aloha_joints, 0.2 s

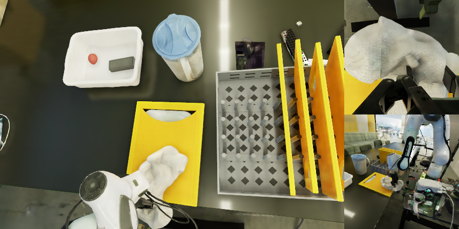R joints -10 22 21 -151 -13 158 27, 332 107 92, -23 1 -97, 5 100 -1, 46. Camera 453 -195 906, 25 24 -94, 6 -97 -24
[-0.170, 0.380, 0.370, -2.644, -0.232, 2.763, 0.467, 0.52]

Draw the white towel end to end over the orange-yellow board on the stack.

[-0.179, 0.381, 0.372, -2.643, -0.235, 2.763, 0.463, 0.08]
